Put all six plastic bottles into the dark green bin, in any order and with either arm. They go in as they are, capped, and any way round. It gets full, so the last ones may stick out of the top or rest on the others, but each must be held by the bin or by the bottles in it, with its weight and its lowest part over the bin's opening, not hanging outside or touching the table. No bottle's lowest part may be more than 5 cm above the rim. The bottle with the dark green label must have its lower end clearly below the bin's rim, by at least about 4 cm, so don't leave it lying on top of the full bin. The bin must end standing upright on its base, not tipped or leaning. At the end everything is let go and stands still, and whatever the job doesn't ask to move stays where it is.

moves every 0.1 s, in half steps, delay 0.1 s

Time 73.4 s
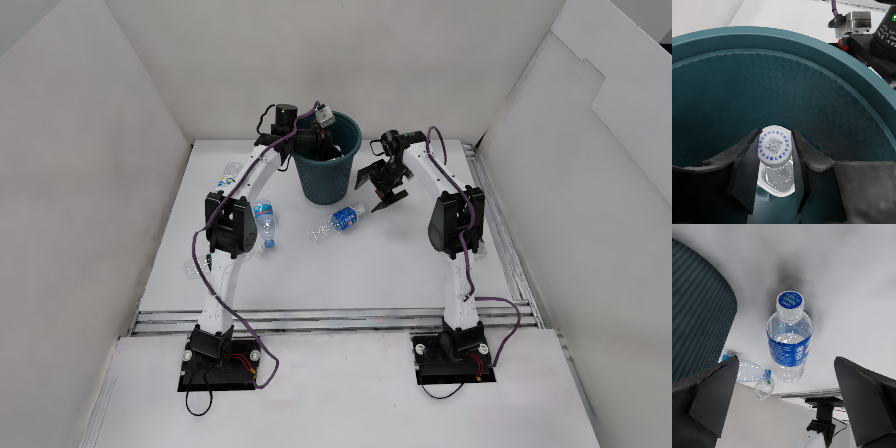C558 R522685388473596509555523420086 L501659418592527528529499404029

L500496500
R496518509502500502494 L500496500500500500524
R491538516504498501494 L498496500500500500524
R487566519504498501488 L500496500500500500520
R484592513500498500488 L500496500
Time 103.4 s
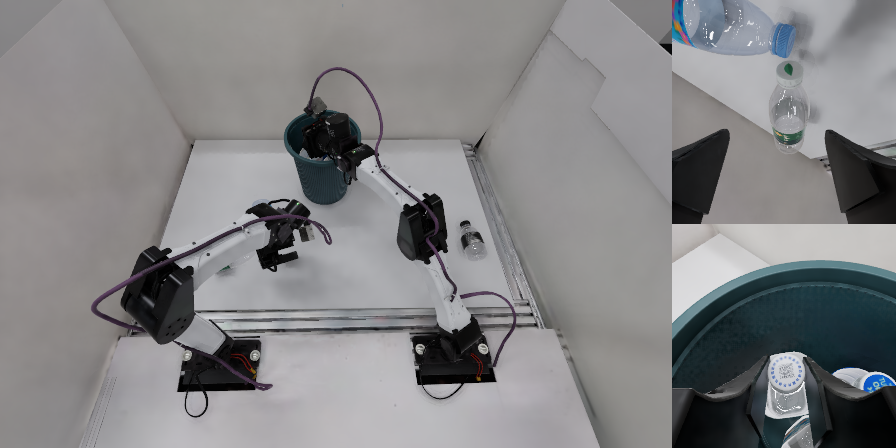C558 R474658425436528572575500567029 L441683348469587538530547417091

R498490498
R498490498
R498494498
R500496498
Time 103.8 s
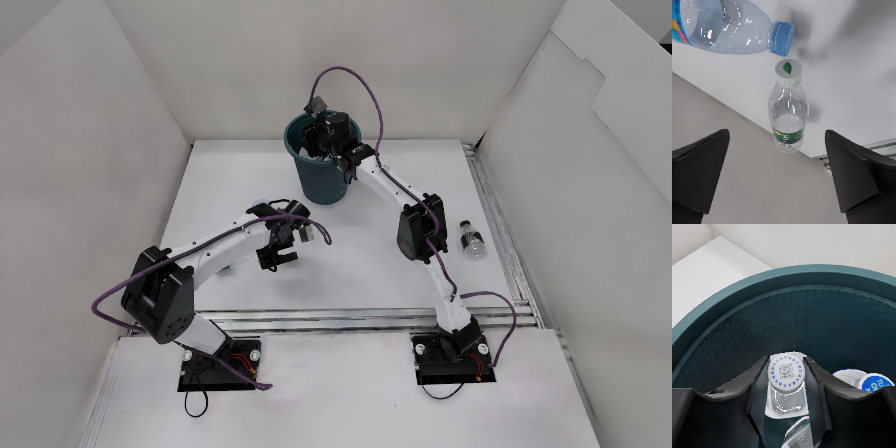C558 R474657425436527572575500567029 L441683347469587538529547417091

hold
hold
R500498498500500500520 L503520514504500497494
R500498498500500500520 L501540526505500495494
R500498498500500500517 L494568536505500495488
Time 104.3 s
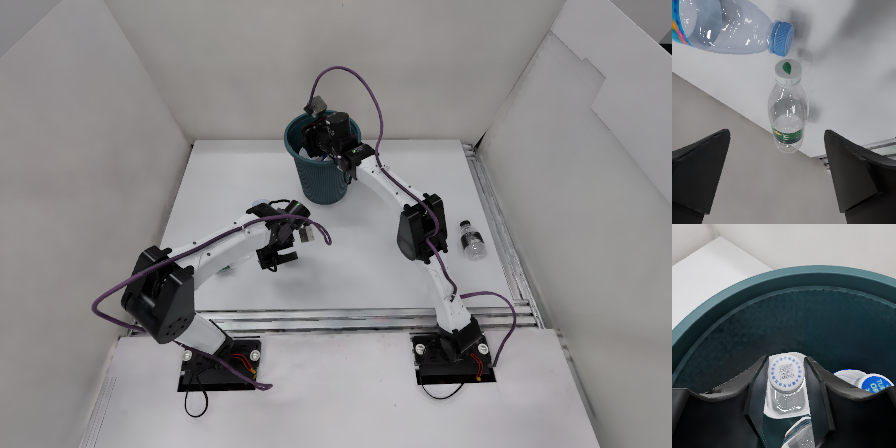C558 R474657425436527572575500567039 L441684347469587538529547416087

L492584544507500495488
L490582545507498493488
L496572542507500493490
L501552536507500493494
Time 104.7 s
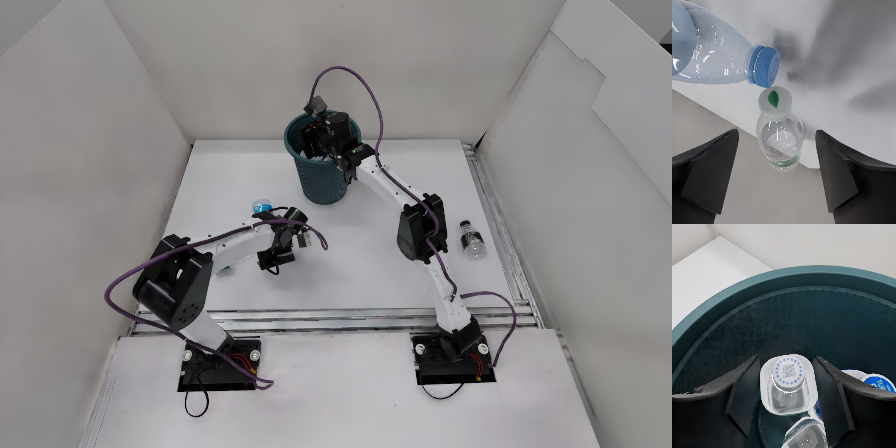C558 R474657425436527572575500567048 L437696350466587535528545416072

L503538528507500493500
L504522522505500493500
L503512516505500493500
L504506511505500493500
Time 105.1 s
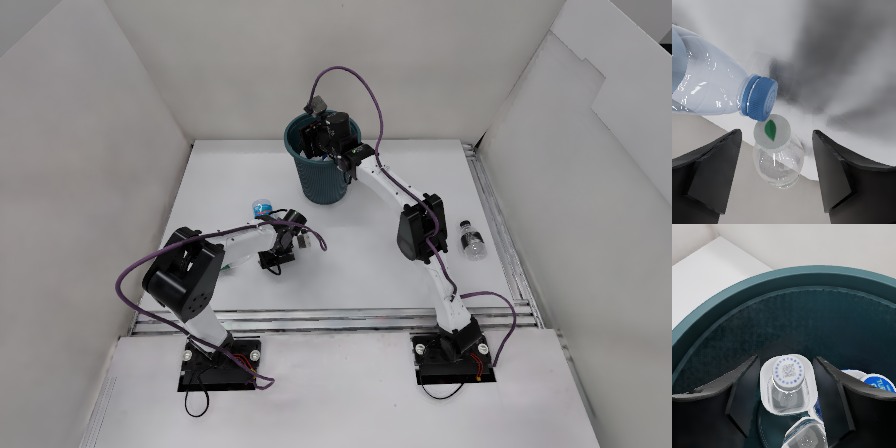C558 R474657425436527572575500567048 L437702352466587536528546416068

L504504509505500493500
L503504507503498493500
L503504507503498493500
L503502507503498493500
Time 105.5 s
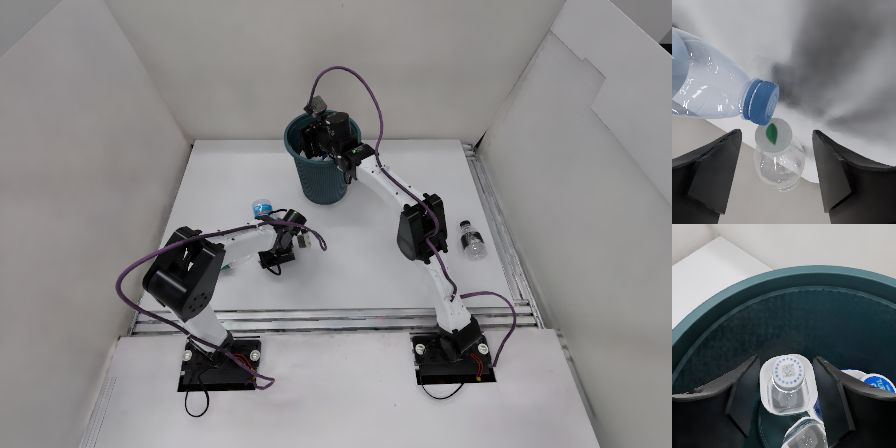C558 R474657425436527572575500567048 L437702353467587537528546416068

L503502506
hold
hold
hold
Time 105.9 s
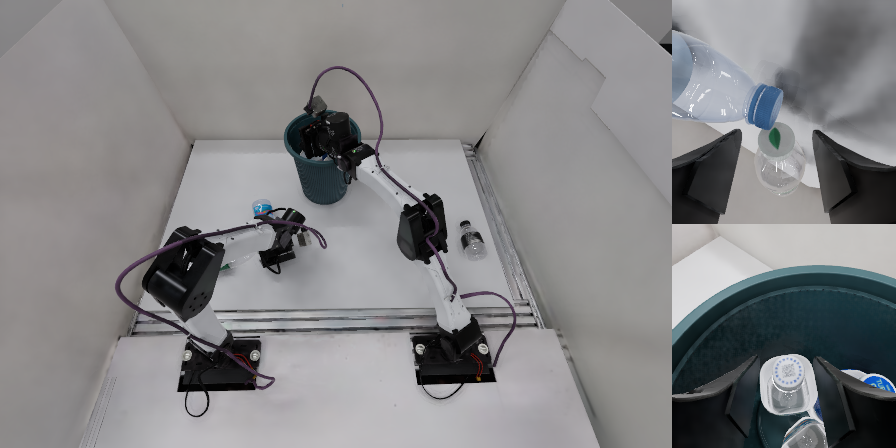C558 R474657425436527572575500567048 L437703354469587538530547417068

hold
hold
L500498498500500500494
L500498498500500500494
L500498498500500500488
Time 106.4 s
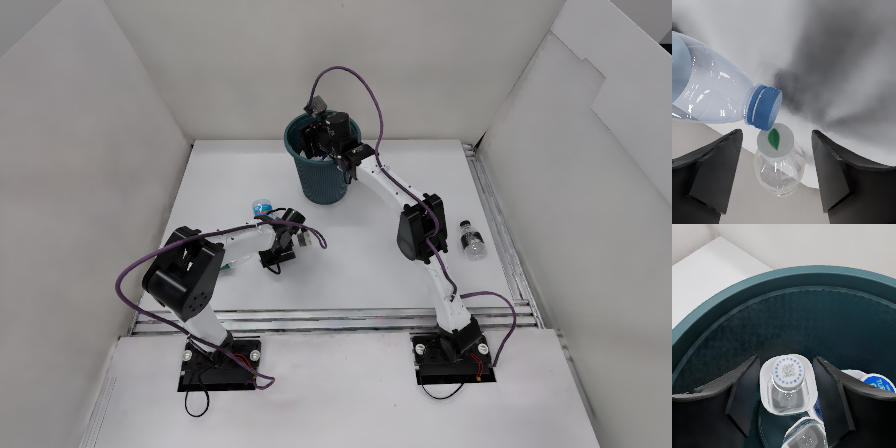C558 R474657425436527572575500567048 L437703354469587537530546417064

L500498500500500500488
L500498500500500500488
L500498500500500500488
L500498500500500500488
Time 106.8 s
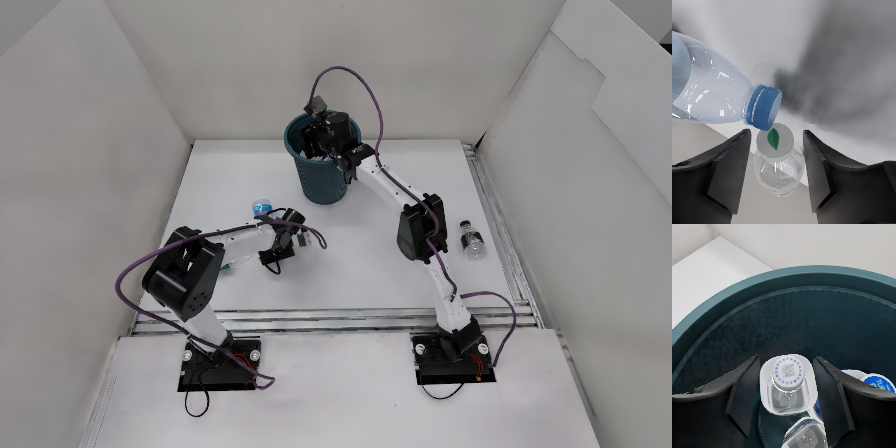C558 R474657425436527572575500567048 L437703354469587537530546417048

L500498500500500500488
L500498500500500500488
L500498500500500500488
L500498500500500500488
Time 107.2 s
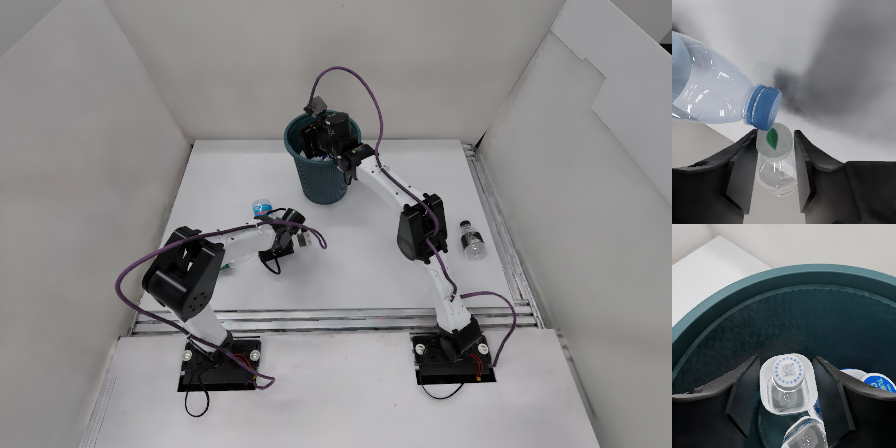C558 R474657425436527572575500567048 L437703354469587537530546417032

L500498500500500500488
L500498500500500500494
L500498500500500500494
L500498502500500500494
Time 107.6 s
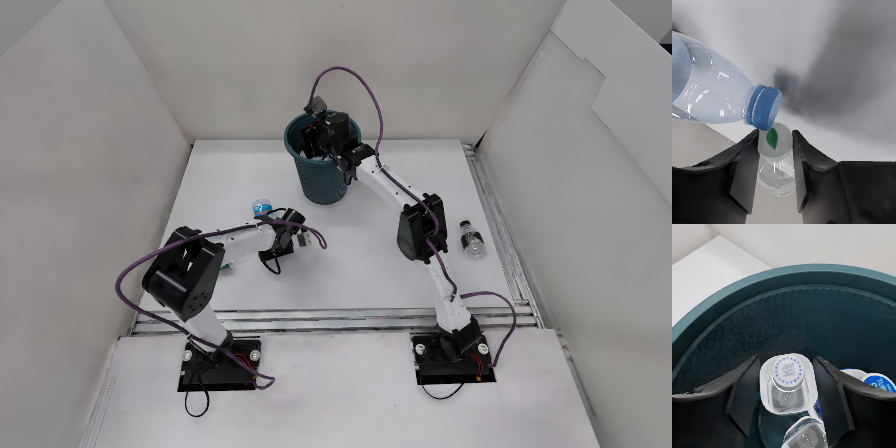C558 R474657425436527572575500567048 L437703354469587537530546417030

L500498502502500500504
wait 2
R509482496498500498500 L500482500
R519466492 L498468500500500500500
R548436495497504496500 L501442508504500499500
R575406498499506496500 L506424519507498497500
R615386485499508494500 L512400534515496493500
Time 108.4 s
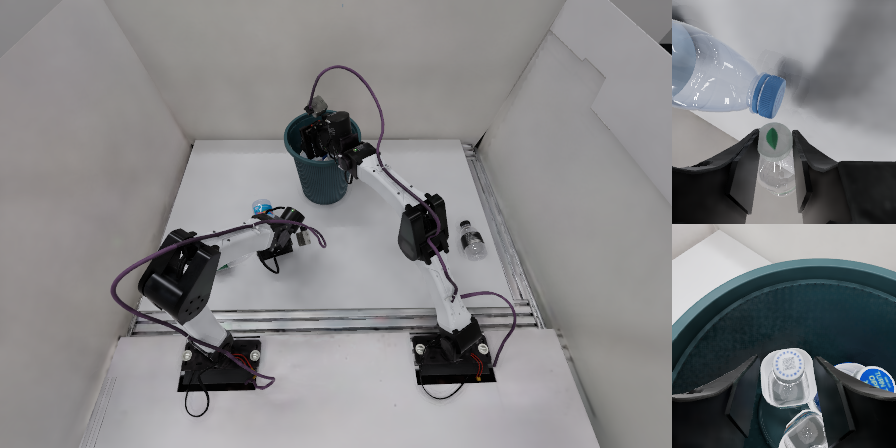C558 R477654424437530572575500566048 L438698354470587539531547417030

R642384465497508493500 L514386542519494490500
R657412436492508489500 L519376547522494488500
R656446418487506486500 L521372549526494485500
R646496410483504483500 L526372552529494482500
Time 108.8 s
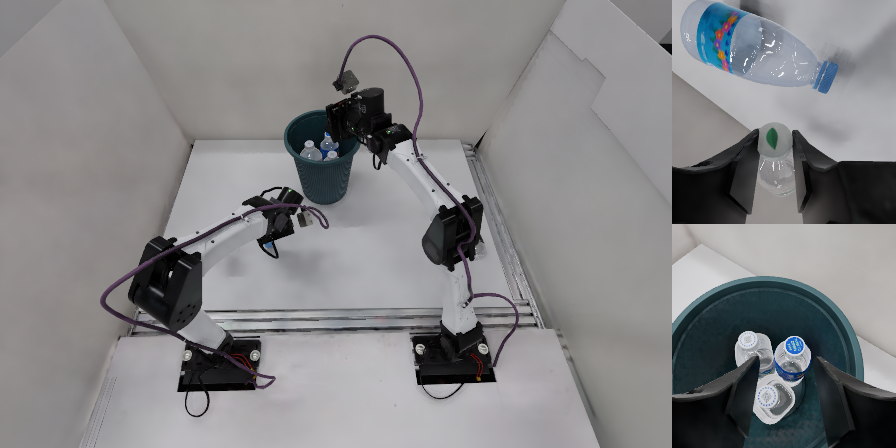C558 R499635419444530577581498559048 L441683361474585547535553423030

R640528413480504481500 L530372553532494478500
R638558413480506481500 L537372556534494475500
R638566411482506481500 L542372559535494471500
R636570410487504482500 L547372558537494469500
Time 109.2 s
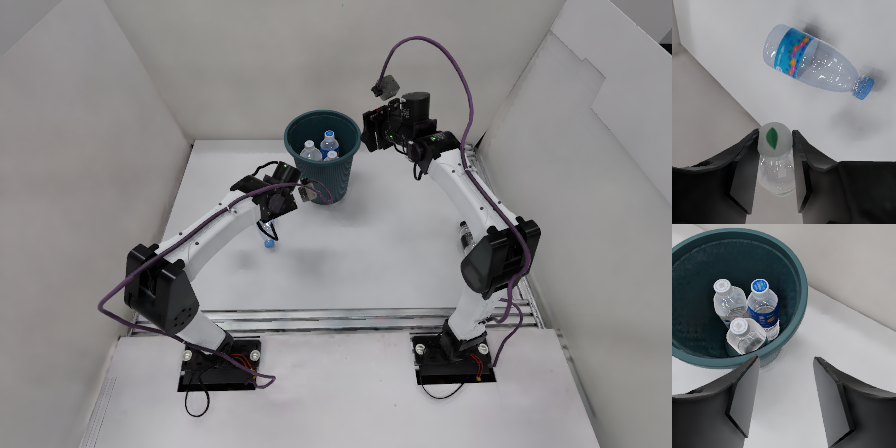C558 R526635403453540579585496553048 L446661371483577562542562434030

R634562410491504485500 L552376560537496467500
R630566411494502487500 L555380557535498467500
R626568413497502486500 L560384558534500465500
R621572417502502487500 L564388557534502465500
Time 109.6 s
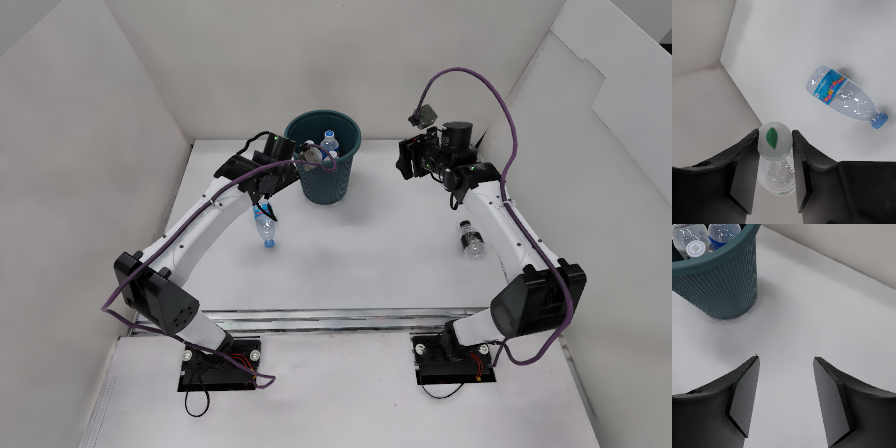C558 R547642388461545580588492547048 L452642378492566574552566446030

R617574419504502487500 L565388555534502463500
R613574420506502489500 L567382555537504460500
R611574420508502488500 L569374554539504458500
R609578419510502488500 L570374550539506458500
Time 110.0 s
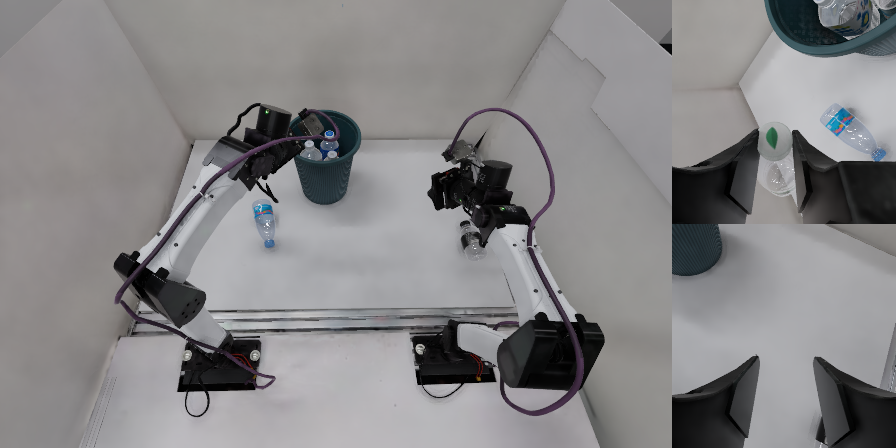C558 R571654370472546585591485538048 L458622386503552585564565458030

R607580417512504486500 L570374550541508458500
R600580422514506485500 L568386546537508460500
R592576426514506485500 L565396543535510461500
R580570436514506487500 L562404539532510464500
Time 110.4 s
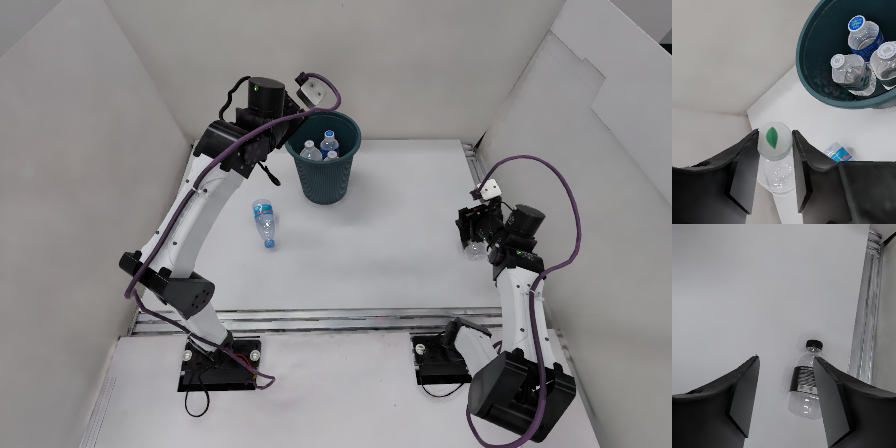C558 R589665356485543589594477526048 L463606390511538592572561466030

R571564444512506488500 L560414536530510466500
R554556460510502490500 L553424531527510469500
R543550468509502492500 L550434527525510471500
R525542483506498497500 L545446524520508476500
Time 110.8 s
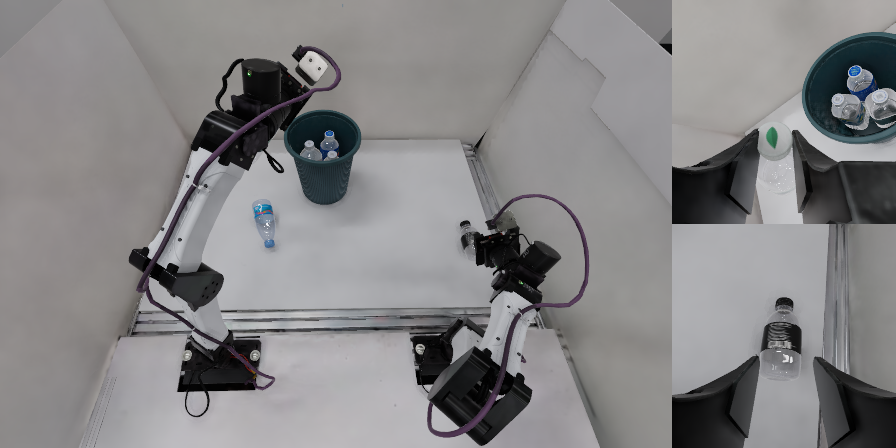C558 R602675345499538592594469514048 L468596394517526595578556471030

R511540492502496502500 L539452521518506478500
R500526502500492502500 L534464518515506481500
R495520505499490504500 L531476515512506486500
R495518505497492507500 L529478513510506488500
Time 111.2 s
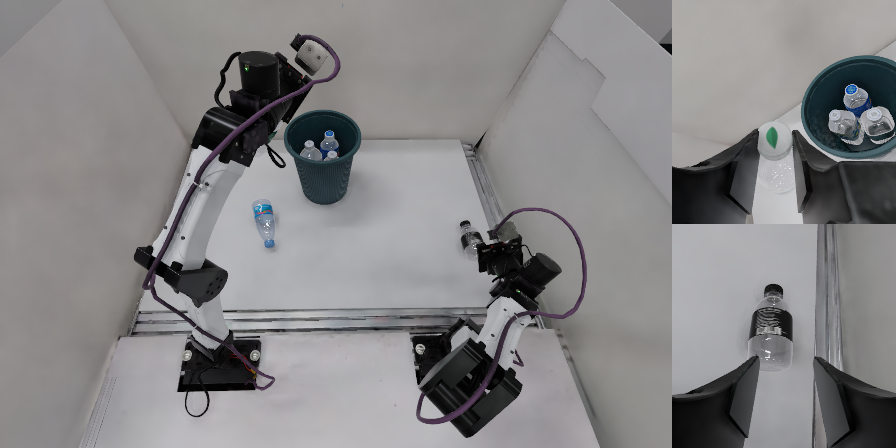C558 R605679343502535593593466511048 L470592395520521596580552472030

R493520503496492509500 L527480513510504488500
R492520501496494509500 L525480514510504488500
R492522501494494509500 L525480514510504490500
R494518501496494509500 L523482512510504490500
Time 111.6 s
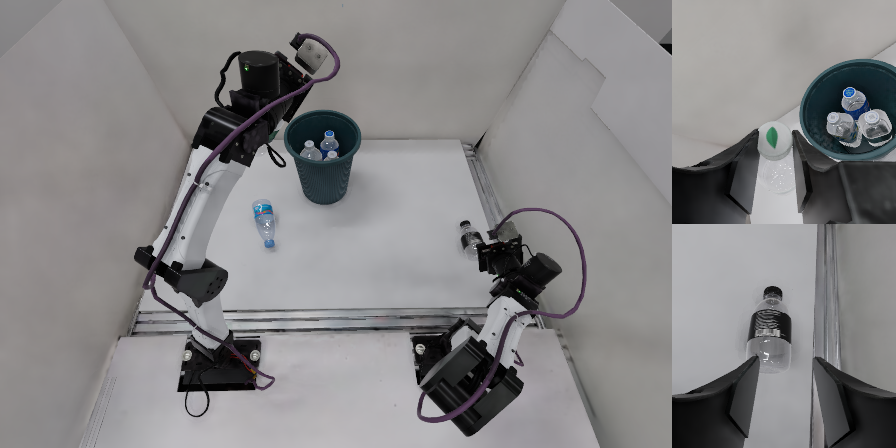C558 R605679344501535594593465512048 L470591395520520596581551472030

R494512501497496507500 L518484509507502493500
R496504501 L511488504505502495500
R496498501 L502494502
hold
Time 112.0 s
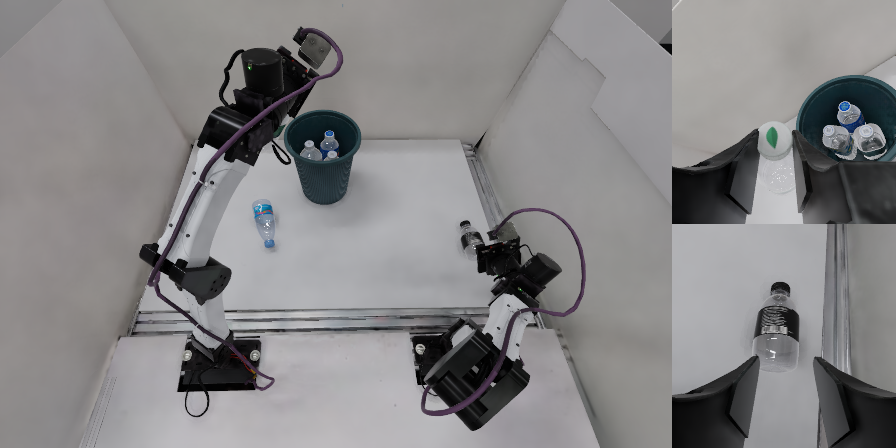C558 R605681344498537593594469514048 L473589397523515596583549473030

L498506498
L498508498
L498508498
L496506499
